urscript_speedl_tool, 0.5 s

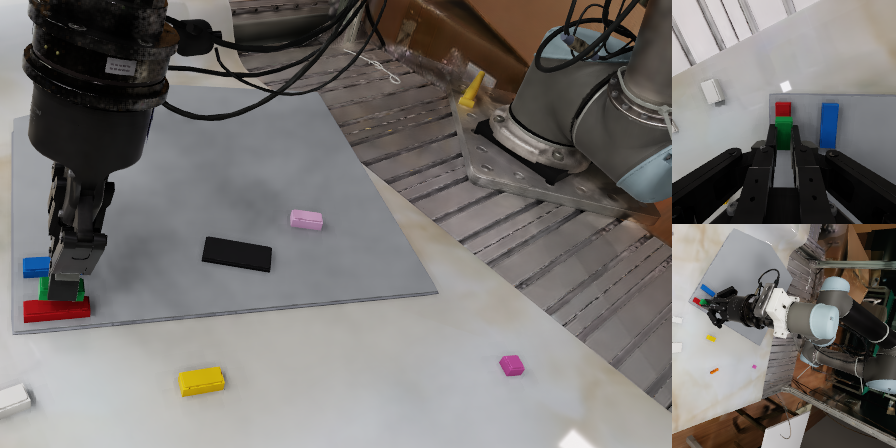R -116 388 361, -9 98 -16, -34 12 93, 15. Camera 427, 16 61 78, 97 -25 0

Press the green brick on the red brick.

speedl(in_tool([-0.002, 0.002, 0.014, 0.00, 0.00, 0.00]), a=5)
rq_move(255)
